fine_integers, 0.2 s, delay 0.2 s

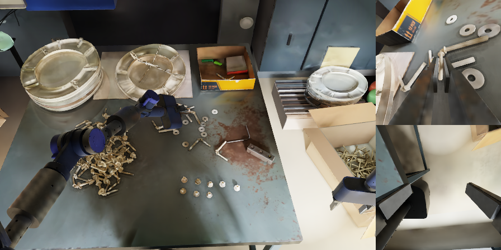R 420 -464 117, 1 1 -100, 1 -100 -1, 90. L 864 159 30, 60 -51 -62, -80 -40 -45, 7. Camera -71 23 1086, 63 9 -77, 13 -99 0
41981,-46418,11743,-31341,-91,-83,8974,86406,15931,2979,22099,-16994,13572,672

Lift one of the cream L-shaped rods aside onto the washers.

41963,-46406,11744,-31343,-72,-87,8974,86316,15924,4114,22111,-16984,13588,312
